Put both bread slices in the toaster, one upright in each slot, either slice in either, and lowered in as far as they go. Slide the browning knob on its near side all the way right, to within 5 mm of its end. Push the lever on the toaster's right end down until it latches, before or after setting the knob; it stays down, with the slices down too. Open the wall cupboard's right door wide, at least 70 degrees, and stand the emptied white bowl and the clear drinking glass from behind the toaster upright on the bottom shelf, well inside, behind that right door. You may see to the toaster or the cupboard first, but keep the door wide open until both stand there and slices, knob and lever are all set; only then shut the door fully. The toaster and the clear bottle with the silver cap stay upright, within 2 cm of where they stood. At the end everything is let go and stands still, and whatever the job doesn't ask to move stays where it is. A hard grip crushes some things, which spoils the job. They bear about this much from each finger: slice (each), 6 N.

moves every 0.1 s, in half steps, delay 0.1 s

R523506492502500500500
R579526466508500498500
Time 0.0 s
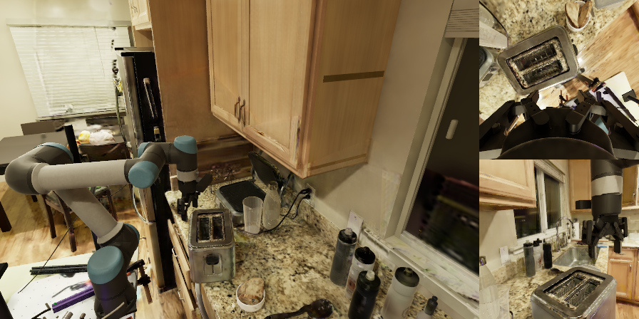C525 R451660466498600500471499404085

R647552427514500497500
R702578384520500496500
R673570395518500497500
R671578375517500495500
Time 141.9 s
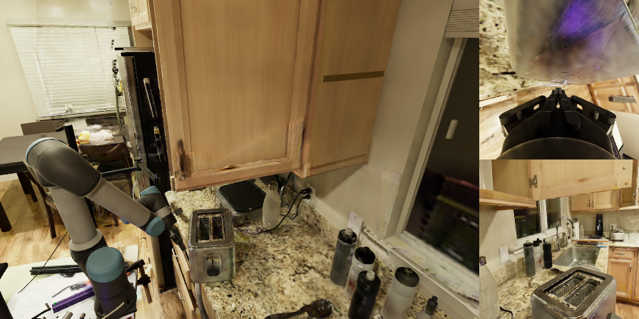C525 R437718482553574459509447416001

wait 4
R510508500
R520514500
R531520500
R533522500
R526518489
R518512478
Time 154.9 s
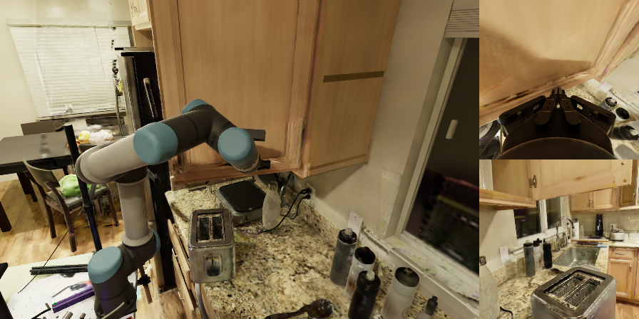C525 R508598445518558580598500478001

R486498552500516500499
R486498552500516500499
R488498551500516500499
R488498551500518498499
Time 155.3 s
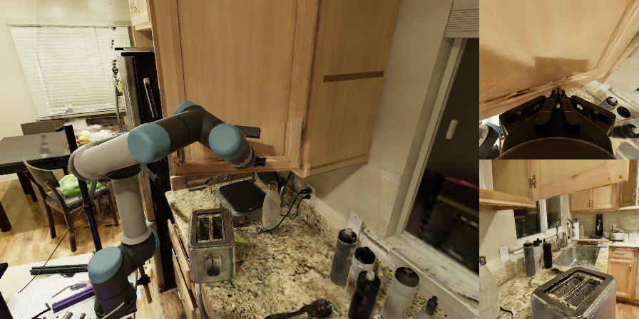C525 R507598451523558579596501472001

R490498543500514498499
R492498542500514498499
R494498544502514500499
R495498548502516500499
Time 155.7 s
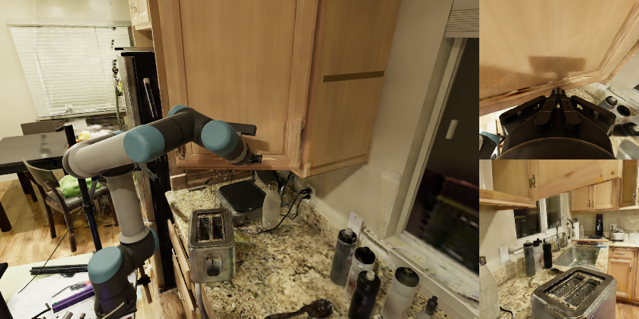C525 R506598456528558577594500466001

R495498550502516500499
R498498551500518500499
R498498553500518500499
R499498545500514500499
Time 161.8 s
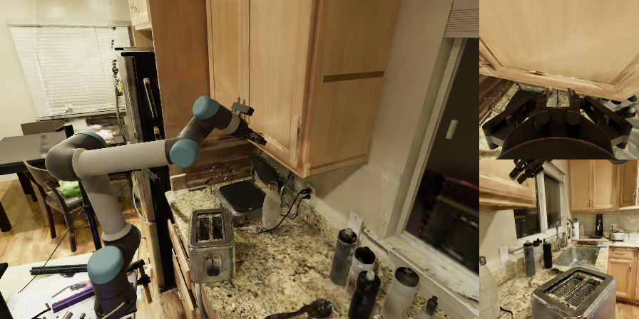C525 R518595496565557550561500421043

R462488491500500500540
R462490493500500500530
R464490493500500500516
R466492492500500500506
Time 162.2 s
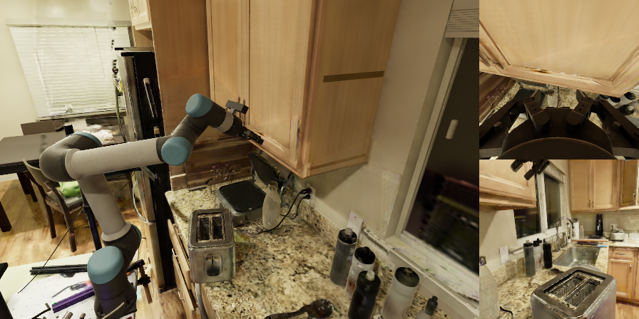C525 R513593495565557550561500421081

R466492492
R468492492
R470492494
R472494493
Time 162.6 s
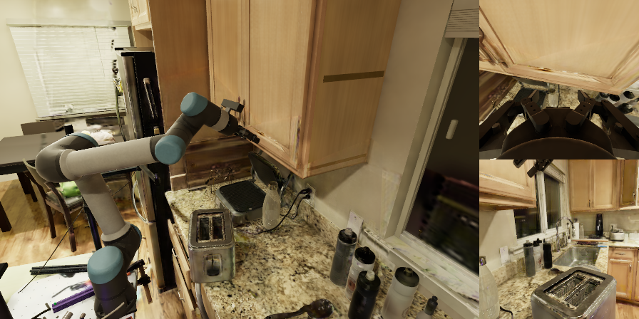C525 R510592495565557550561500421085

R475494495
R477496494
R478496494
R481496496
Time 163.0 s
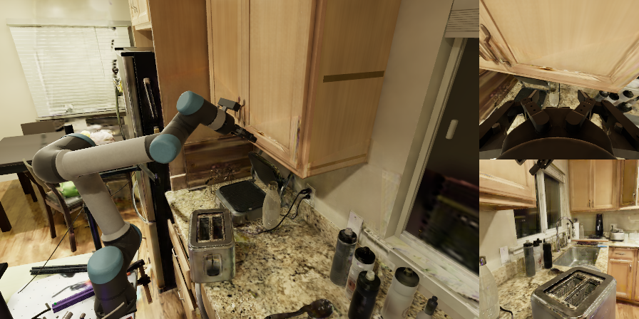C525 R507591494565557550561500421085

R483498495
R483498495
R485498497
R485498497
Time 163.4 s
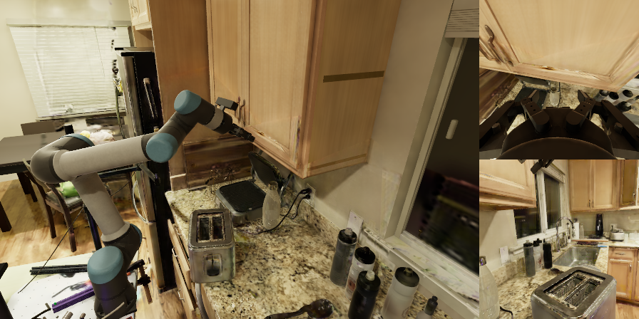C525 R505590494565557550561500421085

R487500496
R487500496
R489500496
R489500496
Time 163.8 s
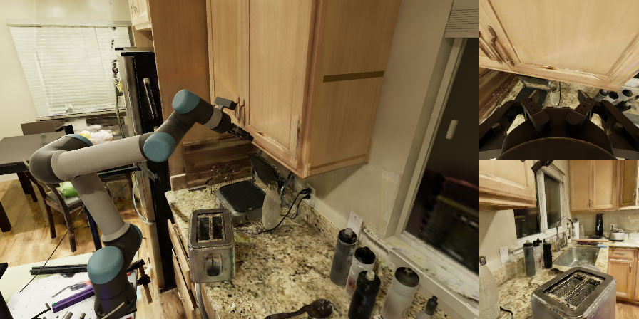C525 R504590493565557550561500421085

R489500498
R489500498
R489500498
R487500498
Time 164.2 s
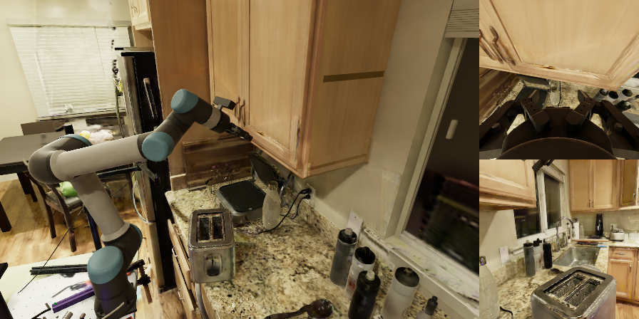C525 R503590493565557550561500421085

R487500496
R487500496
R491500498
R493502497
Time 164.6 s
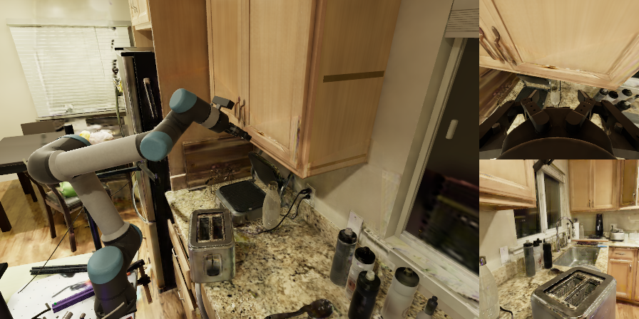C525 R502589493565557550561500421085

R496502499
R496502499
R496502499
R498502498
hold
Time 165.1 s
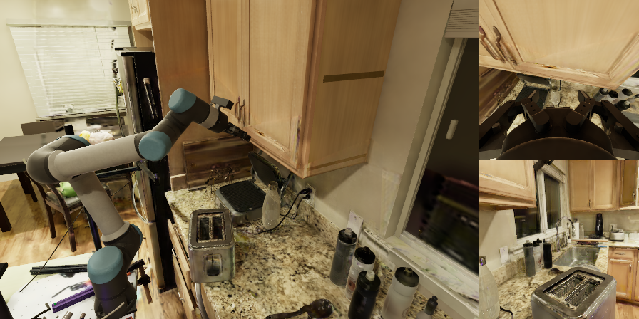C525 R501589493565557550561500421085

hold
hold
hold
hold
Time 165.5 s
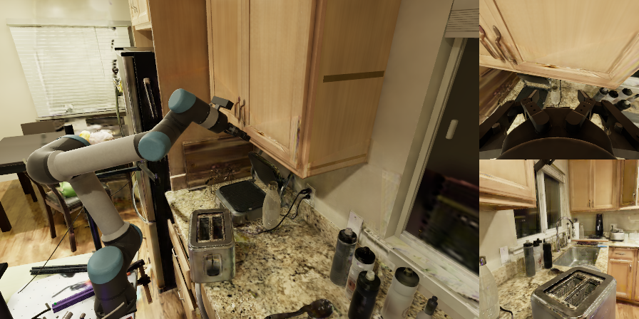C525 R501589493565557550561500421085

hold
hold
hold
hold
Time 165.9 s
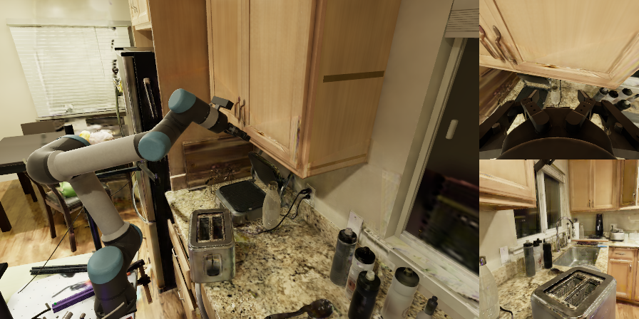C525 R501589493565557550561500421085

hold
hold
hold
hold
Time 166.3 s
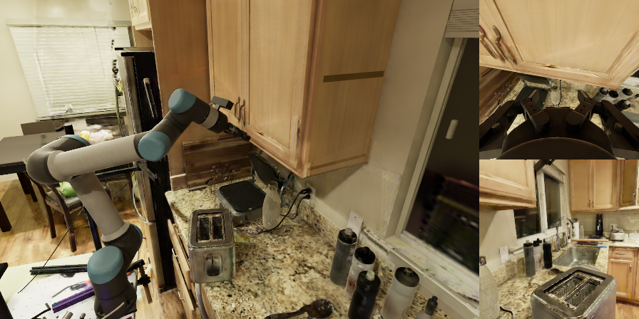C525 R501589493565557550561500421085

done
